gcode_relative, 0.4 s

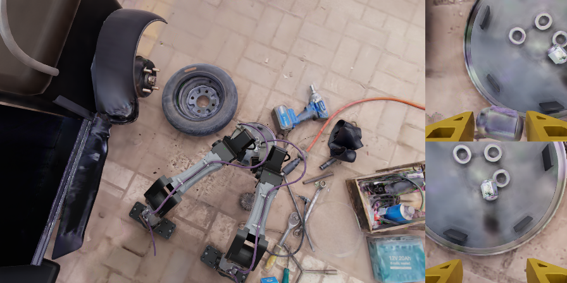R 433 -95 103, 33 22 -92, 47 -88 -4, 39. L 436 23 116, 39 -1 -92, 2 -100 2, 31. Camera 197 -24 1295, 17 12 -98, 50 -86 -1

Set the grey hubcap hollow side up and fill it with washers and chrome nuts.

T1 G91 G1 X-49.0 Y-20.6 Z16.0 A0.3 B0.0 C-7.3 S40.2
T2 G91 G1 X32.6 Y-32.1 Z-12.3 A-0.1 B1.2 C-3.3 S0.0
